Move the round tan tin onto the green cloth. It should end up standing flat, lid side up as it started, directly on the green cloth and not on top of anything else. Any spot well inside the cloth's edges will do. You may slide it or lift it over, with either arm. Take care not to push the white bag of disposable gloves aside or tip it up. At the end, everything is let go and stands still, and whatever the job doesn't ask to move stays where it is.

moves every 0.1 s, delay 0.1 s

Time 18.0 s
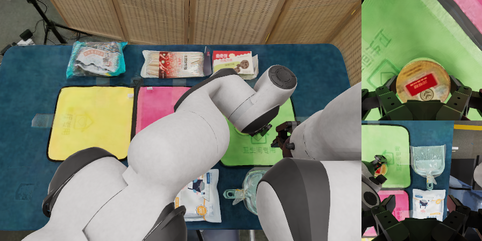C570 R554632270501600499501499400085e554548152 L559705320500600500429500570081e478592248

L500488501
L501479503
L501465504
L500453503
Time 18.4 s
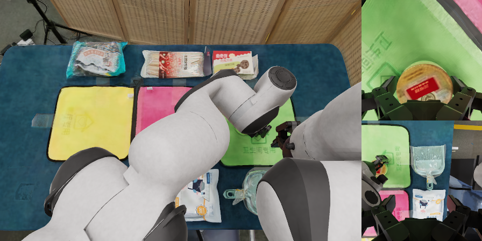C570 R554632270501600499501499400085e554548152 L559705319499600499429500570085e478593248

L499443502
L497436500
L497441498
L496449497
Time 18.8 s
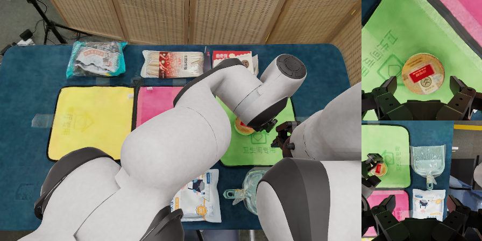C570 R554632270501600499501499400085e554548152 L560693321499600500429500571085e477589247

L496463496
L496473495
L496482495
L497486494
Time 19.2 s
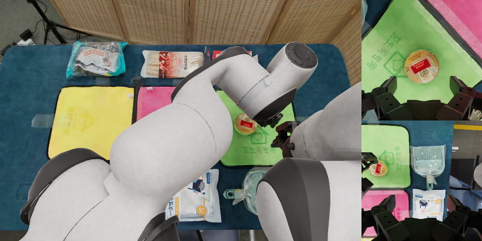C570 R554632270501600499501499400085e554548152 L560685321499600500429499571085e476584245

L497487494
L497487494
L497487495
L497487495
L497487494
L497490494
L497494495
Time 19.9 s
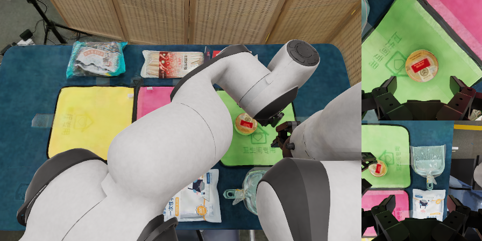C570 R554632270501600499501499400085e554548152 L560683321499600500429499571085e475583245

L497498497
L498501499
L499503500
L501502502
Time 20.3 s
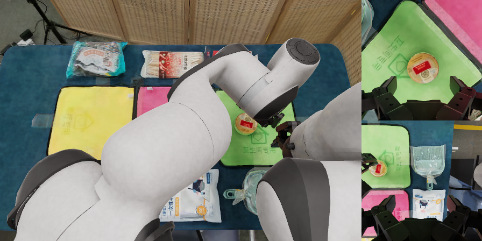C570 R554632270501600499501499400085e554548152 L559681319499600499429500570085e474581244

L502501502
L502500503
L502500503
L502500503
L503500502
L503500502
L503500502
L503501501
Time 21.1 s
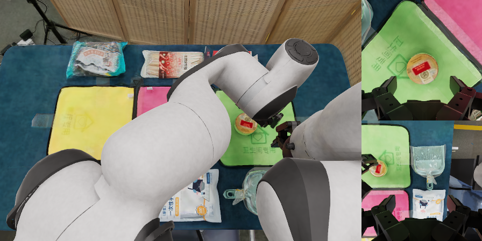C570 R554632270501600499501499400085e554548152 L559681320499600499429500570085e474581244

L502501501
L502501501
L502501501
L502501501
L502501501
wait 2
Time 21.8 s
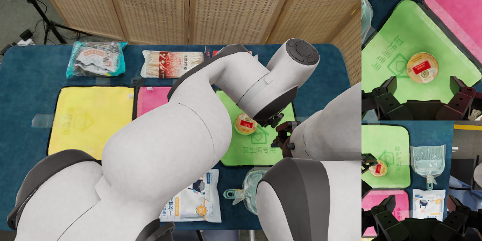C570 R554632270501600499501499400085e554548152 L559681320499600500429500571085e475581244

hold
hold
hold
hold
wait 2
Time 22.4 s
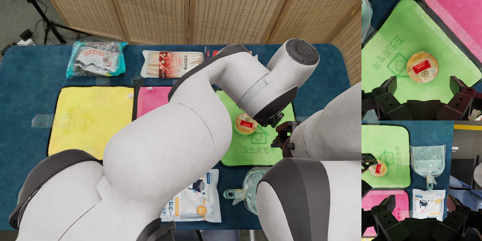C570 R554632270501600499501499400085e554548152 L559682320499600500429500570085e475581244

hold
hold
hold
hold
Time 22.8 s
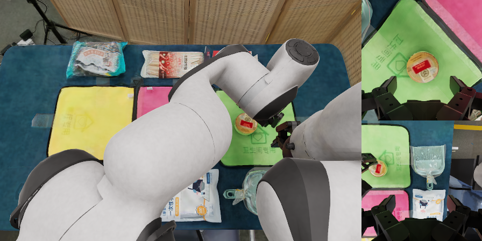C570 R554632270501600499501499400085e554548152 L559682320499600500429500570085e475582244

done
